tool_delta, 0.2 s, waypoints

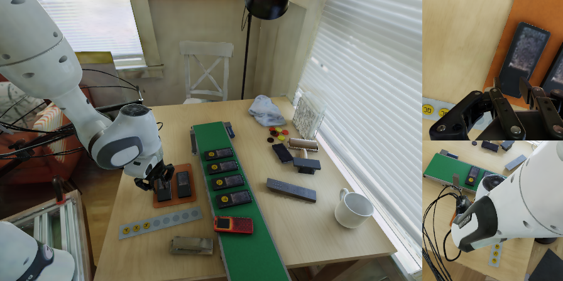R -203 632 432, -2 100 -1, 86 2 51, 33. Camera 679, -1 68 74, 100 2 0

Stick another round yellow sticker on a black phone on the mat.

R482486498498499472501
